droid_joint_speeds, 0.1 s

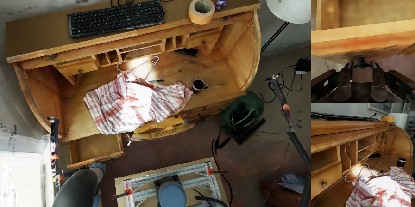R joints -119 -40 119 -181 -117 66, 242 486 64, 48 -6 -87, -14 -99 -1, 31. Camera 153 36 1260, 32 -9 -94, -26 -96 0

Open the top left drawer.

[0.05, -0.01, 0.02, 0.02, -0.01, 0.05, 1.00]
